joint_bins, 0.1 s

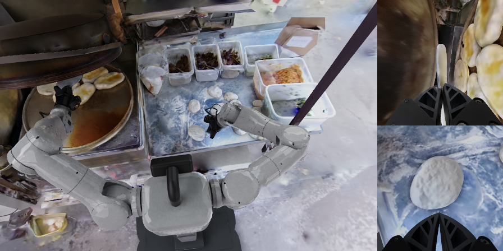R joints 2 -26 -25 -101 53 35 33, 421 -193 50, 17 39 -91, 92 -39 0, 0. L joints -56 -52 109 -92 -58 -16 36, 608 486 328, 99 4 -17, -16 -12 -98, 4. Camera -176 -39 1180, 50 -3 -87, -11 -99 -3

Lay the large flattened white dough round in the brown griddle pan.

128 128 128 128 128 128 128 0 126 135 143 139 140 114 124 0
